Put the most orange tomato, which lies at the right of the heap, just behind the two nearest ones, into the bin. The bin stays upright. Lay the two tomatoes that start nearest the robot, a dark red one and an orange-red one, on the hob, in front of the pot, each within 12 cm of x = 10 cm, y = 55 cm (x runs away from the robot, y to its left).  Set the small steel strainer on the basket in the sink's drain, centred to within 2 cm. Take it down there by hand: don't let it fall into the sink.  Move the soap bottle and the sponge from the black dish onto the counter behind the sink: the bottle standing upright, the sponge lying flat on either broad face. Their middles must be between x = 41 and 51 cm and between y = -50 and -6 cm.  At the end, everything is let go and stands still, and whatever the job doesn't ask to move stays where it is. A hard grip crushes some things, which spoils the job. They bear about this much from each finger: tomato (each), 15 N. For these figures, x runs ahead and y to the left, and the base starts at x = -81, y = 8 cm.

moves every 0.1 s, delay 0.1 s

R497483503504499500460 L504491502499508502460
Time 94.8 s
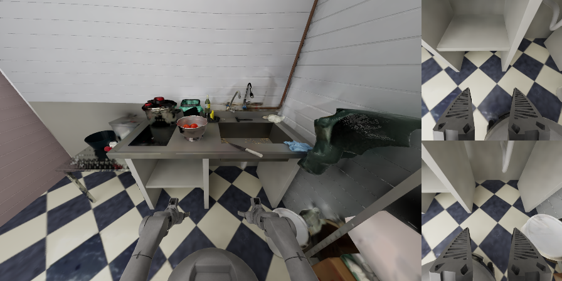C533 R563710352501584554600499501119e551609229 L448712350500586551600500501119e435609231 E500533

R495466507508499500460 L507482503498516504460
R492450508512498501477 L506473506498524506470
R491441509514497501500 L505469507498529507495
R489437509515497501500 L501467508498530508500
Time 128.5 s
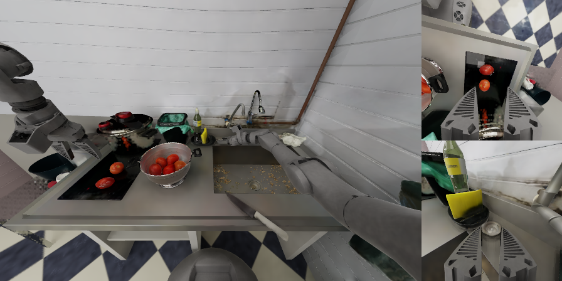C533 R523621446438546563570498571053e566571308 L373580346483595526403487481084e381497252 E500533

R511504493499515501500
R512506492498518501500
R509508490498518501500
R506507490499518501500
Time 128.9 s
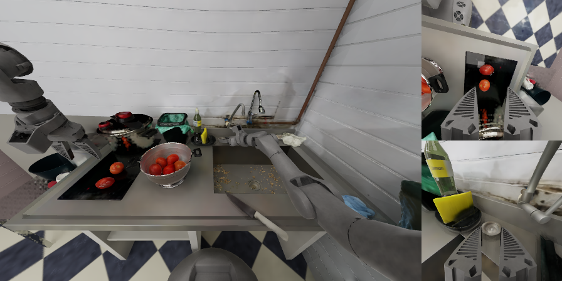C533 R528620446454546576584497553053e566583298 L373580346483595526403487481084e381497252 E500533

R504506492499514501500
R502506493499509501500
R502503497499504501519
R501502498499501501519
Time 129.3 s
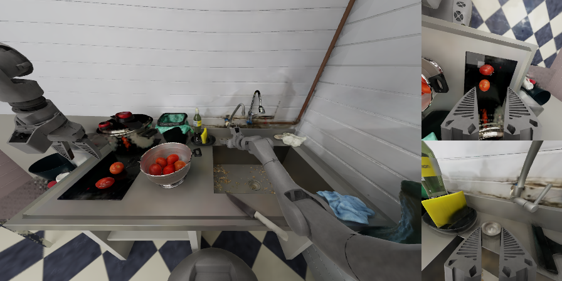C533 R530621444467546582592498538057e560589292 L373580346483595526403487481084e381497252 E500533

R501501504495501498511
R498501508491500496500
R496496511491500496500
R497495511491500496500
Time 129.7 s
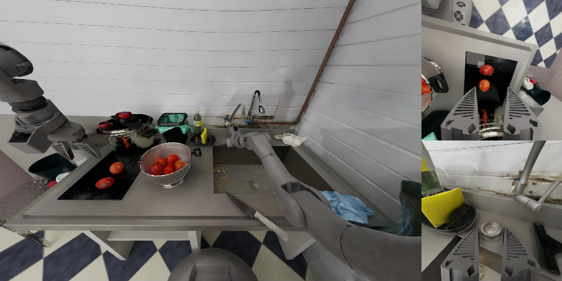C533 R530622446469554578593498538070e558584296 L373580346483595526403487481084e381497252 E500533

R497496507495500498481
R499496503498500500481
R500500500499500500491
R500500499500500500494
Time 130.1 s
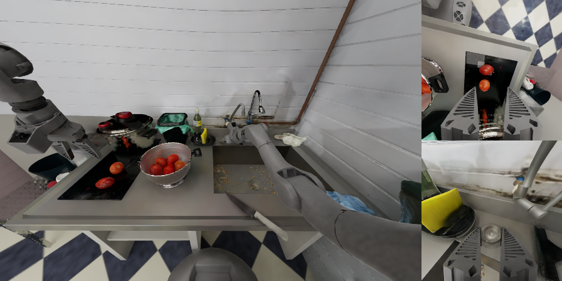C533 R529621448470559575593499538057e556577303 L373580346483595526403487481084e381497252 E500533

R500500499500500500494
R501501499500500500494
R501502499499500500504
hold
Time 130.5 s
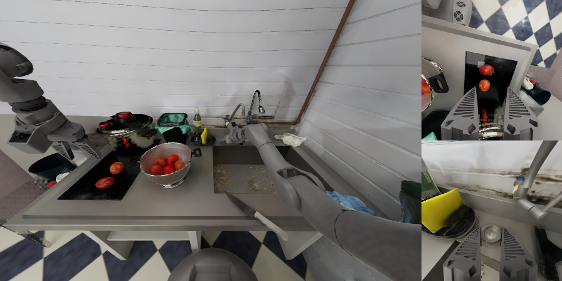C533 R529621448470559575593499538057e556577303 L373580346483595526403487481084e381497252 E500533

hold
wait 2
R503488494500501500500
R504476489501502500500
R514480471502507500500
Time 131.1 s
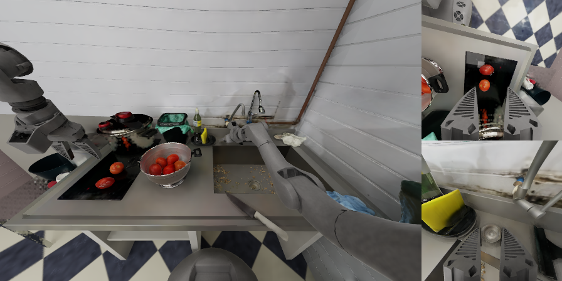C533 R529618446471560575593499537057e556579301 L373580346483595526403487481084e381497252 E500533

R522493453502512500500
R523505441502514501500
R523507438502514502500
R530513441501515502500
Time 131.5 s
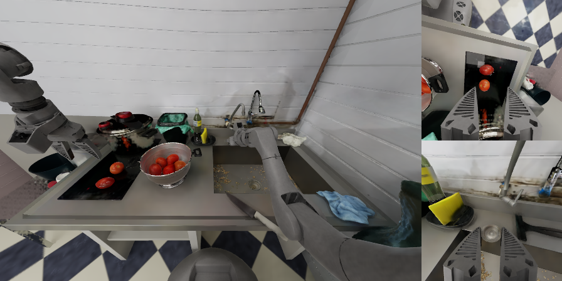C533 R538613429484556581598497521057e553591287 L373580346483595526403487481084e381497252 E500533

R536518446500517501500
R542524453499518501500
R544526458498518501500
R547527462498518501500
